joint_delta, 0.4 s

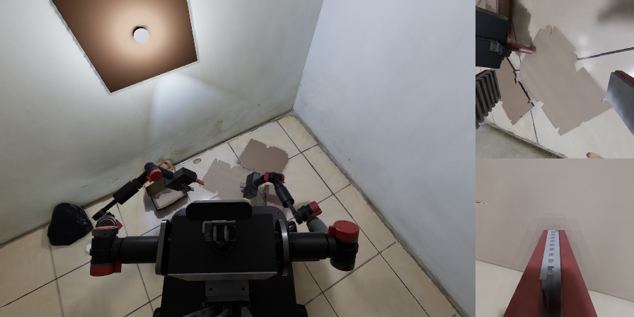R joints 134 -95 -116 -23 43 56 -74, 437 -81 32, 11 42 -90, 97 -23 1, 0. L joints -111 -64 138 -102 -59 68 123, 389 173 231, 0 -62 -79, -20 77 -60, 70. Camera -129 -40 1490, 48 -1 -88, -2 -100 0

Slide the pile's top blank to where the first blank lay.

R501502517515500450553500 L500500500500500500500501
